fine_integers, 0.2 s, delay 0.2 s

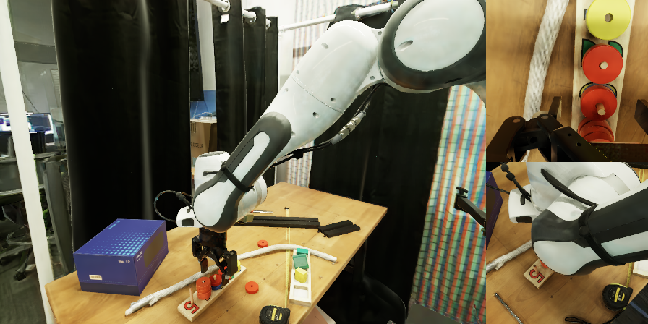R 586 163 38, 0 0 -100, -99 -17 0, 71. Camera 125 470 495, 72 -65 -24, -68 -74 -2
58586,16282,3791,24001,-20221,35,7079

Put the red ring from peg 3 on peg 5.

58159,16412,3687,24011,-20254,-28,7037
